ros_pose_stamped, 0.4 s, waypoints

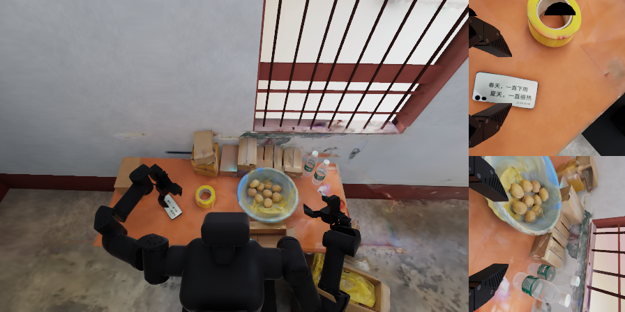R 374 -433 175, 74 35 -58, 41 -91 -3, 108. L 412 318 74, -9 -13 -99, -76 65 -1, 87. Camera -191 -43 1388, 57 1 -82, 1 -100 -1
right_pose: {position: {x: 0.3741, y: -0.4327, z: 0.1749}, orientation: {x: -0.869, y: -0.180, z: -0.447, w: 0.107}}
right_gripper: {position: 0.1078}
left_pose: {position: {x: 0.4124, y: 0.3178, z: 0.0739}, orientation: {x: 0.416, y: -0.906, z: 0.039, w: 0.068}}
left_gripper: {position: 0.0866}

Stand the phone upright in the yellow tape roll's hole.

left_pose: {position: {x: 0.4131, y: 0.3521, z: 0.0467}, orientation: {x: 0.362, y: -0.931, z: 0.019, w: 0.049}}
left_gripper: {position: 0.0949}
